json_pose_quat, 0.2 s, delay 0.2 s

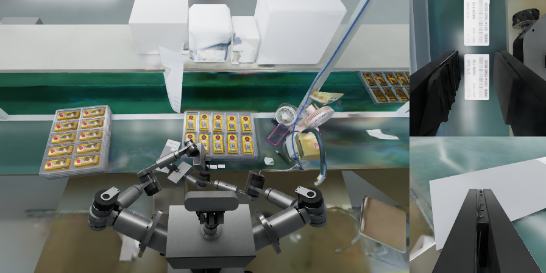R 405 235 20, 58 71 -40, 77 -64 0, 0. L 412 -6 21, -2 -34 -94, -100 5 1, 30. Camera -180 31 1315, 53 -2 -85, -2 -100 1
{"right": {"position": [0.405, 0.235, 0.020], "rotation": [0.234, -0.758, -0.354, -0.495], "gripper": 0.000}, "left": {"position": [0.412, -0.006, 0.021], "rotation": [0.127, 0.680, -0.713, 0.117], "gripper": 0.030}}

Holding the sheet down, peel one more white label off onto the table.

{"left": {"position": [0.412, -0.006, 0.081], "rotation": [0.127, 0.681, -0.712, 0.115], "gripper": 0.029}}
